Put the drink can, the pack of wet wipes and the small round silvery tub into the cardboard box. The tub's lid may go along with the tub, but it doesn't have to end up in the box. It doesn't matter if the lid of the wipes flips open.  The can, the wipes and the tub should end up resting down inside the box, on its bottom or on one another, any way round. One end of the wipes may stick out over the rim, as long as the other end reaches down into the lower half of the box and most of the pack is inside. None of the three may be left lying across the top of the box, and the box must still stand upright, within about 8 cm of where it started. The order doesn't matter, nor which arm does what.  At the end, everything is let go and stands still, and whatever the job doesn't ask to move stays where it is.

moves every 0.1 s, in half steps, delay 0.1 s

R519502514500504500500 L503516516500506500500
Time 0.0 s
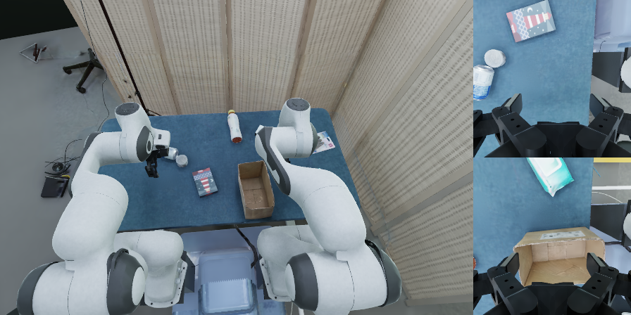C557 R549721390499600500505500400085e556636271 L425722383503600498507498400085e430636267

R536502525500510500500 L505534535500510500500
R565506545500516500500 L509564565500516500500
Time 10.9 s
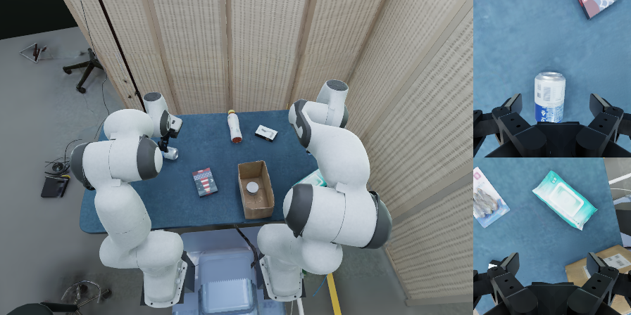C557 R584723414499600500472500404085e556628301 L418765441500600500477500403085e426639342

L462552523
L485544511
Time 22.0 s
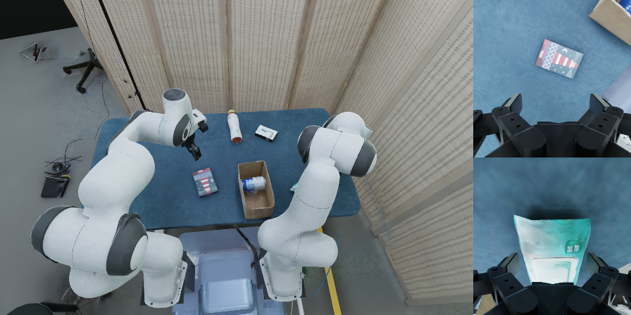C557 R611786406459586470557499418085e576651359 L456723402501600500566500425085e430629288

R502526504
R502518502
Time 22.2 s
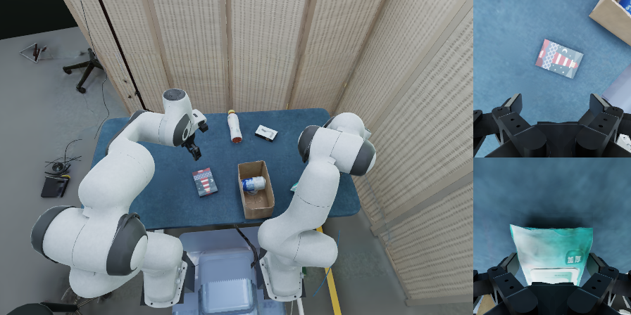C557 R611789406459586470557499418085e577653360 L456723402501600500566500425085e430629288

R502516502
R500510502502500500460
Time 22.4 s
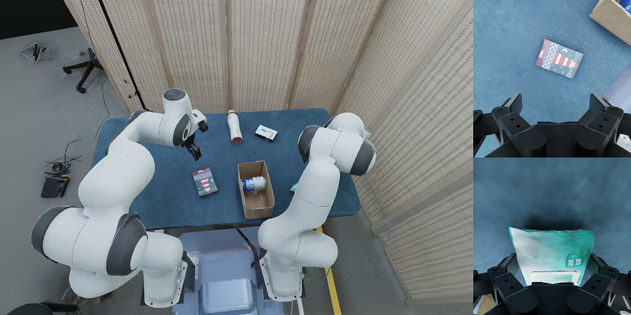C557 R611790406458586470557499418085e577653360 L456723402501600500566500425085e430629288

R500508502500500500460
R500508502500500500460
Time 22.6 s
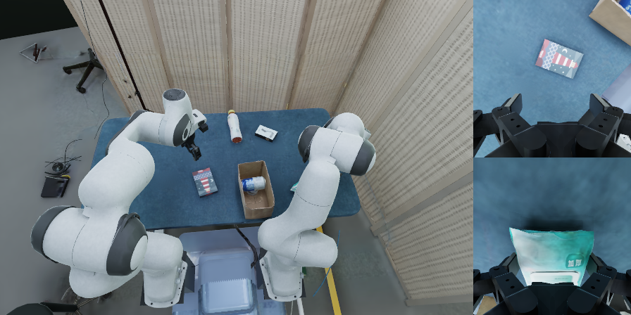C557 R611790406458586471557500418080e577653360 L456723402501600500566500425085e430629288

R498510502500500500460
R498510502500500500460
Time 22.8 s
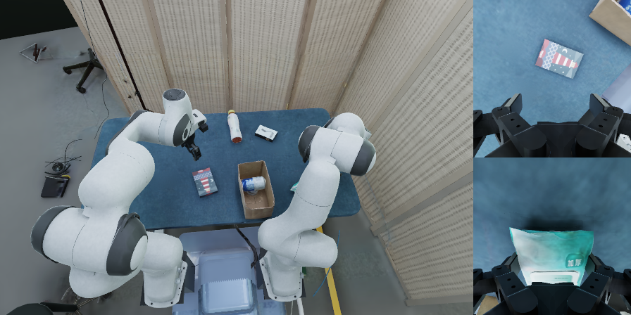C557 R611790406458586471557500418079e577653360 L456723402501600500566500425085e430629288

R498510502500500500460
R498510502
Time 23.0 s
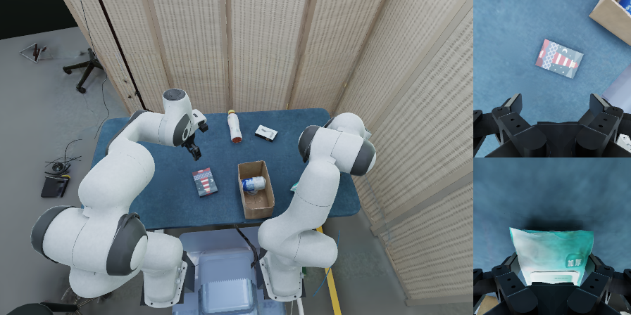C557 R611790406458586471557500418079e577653360 L456723402500600500566500425085e430629288

R498510502
R498510502
R498510502
R498490500507500490490
R498470500512500481490
R496438498521500467490
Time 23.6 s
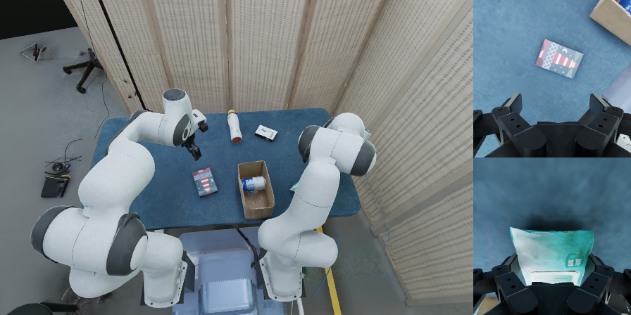C557 R611789406462588473557500418079e576651358 L456723402500600500566500425085e430629288

R492414493525500464490
R489402487525502462490
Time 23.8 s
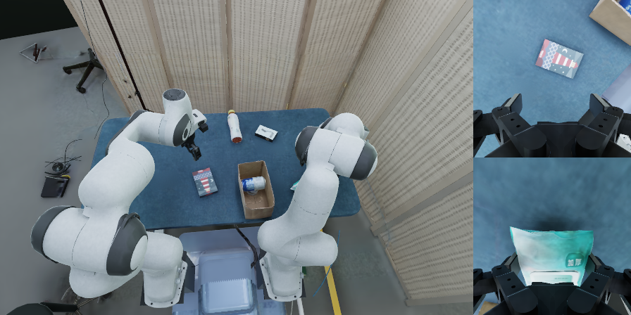C557 R611781407473594481557500418079e571643349 L456723402500600500566500425085e430629288

R485402483521506462490
R473398480511516467490
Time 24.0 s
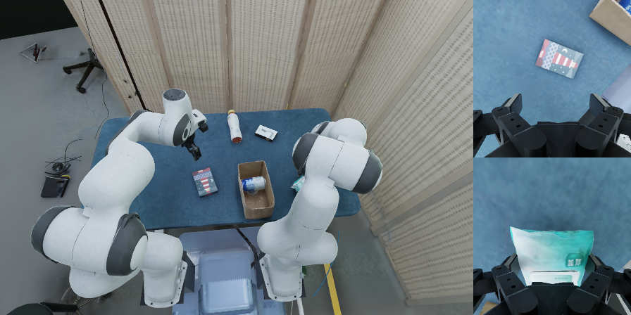C557 R610771406486599491556500417079e566635335 L456723402500600500566500425085e430629288

R460392475504526474490
R448386466493536483490
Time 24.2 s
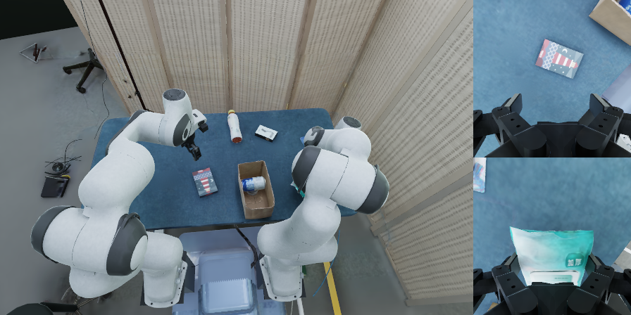C557 R607760404497600495549497413079e563630321 L456723402501600500566500425085e430629288

R441386461487544489490
R433392459483548493490
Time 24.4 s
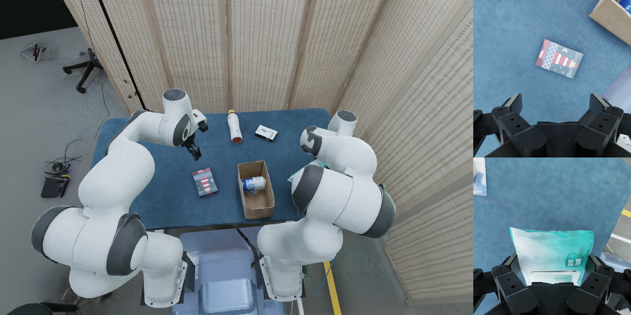C557 R601749400501600493535493407079e561629308 L456723402501600500566500425085e430629288

R435396463483552491490
R435404461483552487490
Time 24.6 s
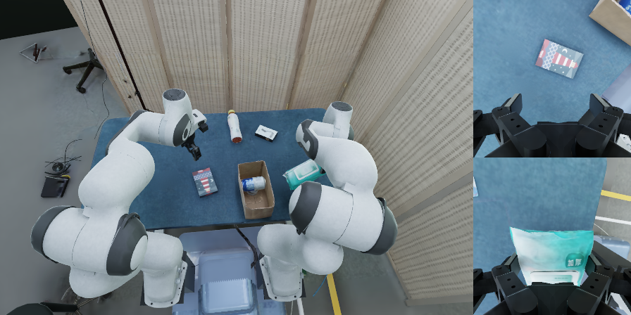C557 R593738396502599487517487402079e558629299 L456723402501600500566500425085e430629288

R435410461483552485490
R435424463483554485490
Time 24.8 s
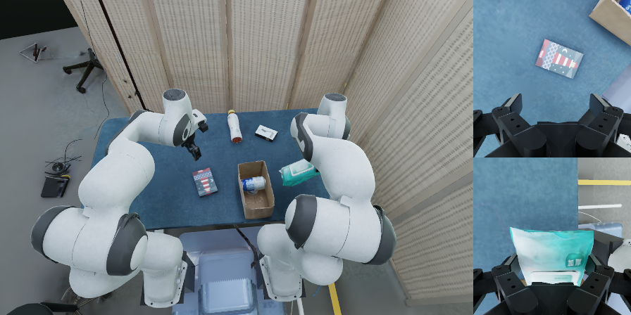C557 R586728392504598480496480402079e556629293 L456723402501600500566500425085e430629288

R435432463483554485490
R433446463483552483490
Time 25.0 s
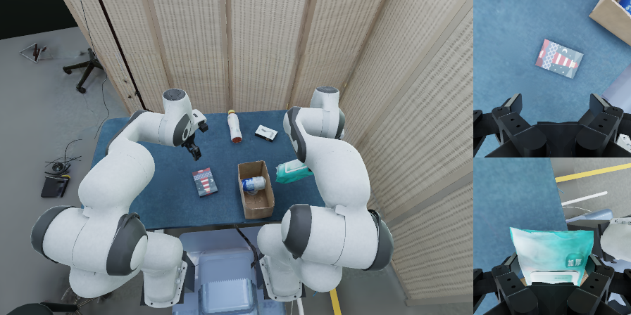C557 R579721388505596474475476406079e554630290 L456723402501600500566500425085e430629288

R427456458485552481490
R421472454486550479490
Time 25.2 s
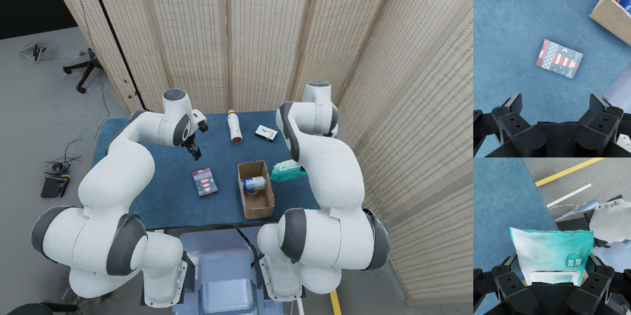C557 R572716384506594467455473415079e552630289 L456723402501600500566500425085e430629288

R419482454486550477490
R415492455486550475490
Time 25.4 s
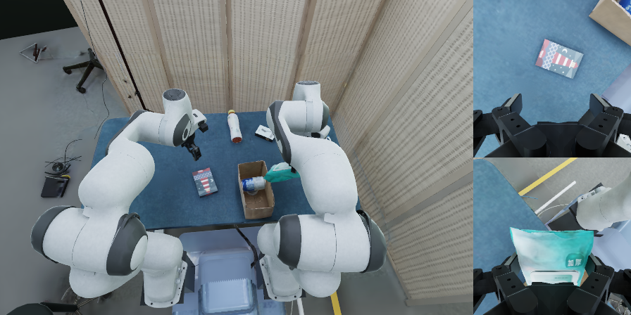C557 R563713379507592461438473427079e550631287 L456723402501600500566500425085e430629288

R417496453486550473490
R417498453486548471490
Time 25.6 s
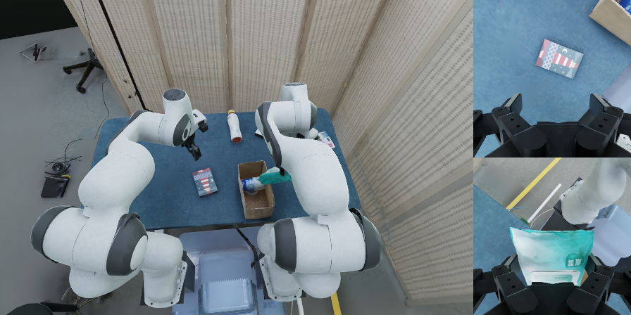C557 R554713374508589455422477442079e548631287 L456723402501600500566500425085e430629288

R417498453486546471490
R421498458488542473490
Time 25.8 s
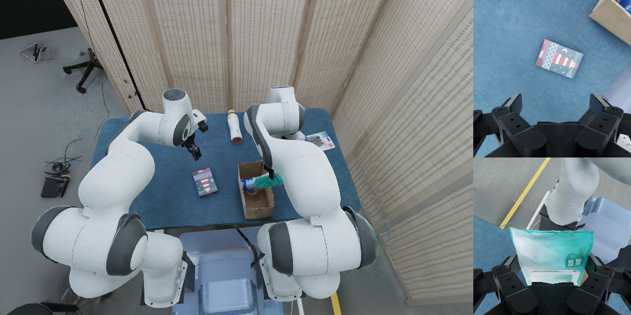C557 R546714369509586449411484458079e546631287 L456723402501600500566500425085e430629288

R429498460490540475490
R448498472491530481490
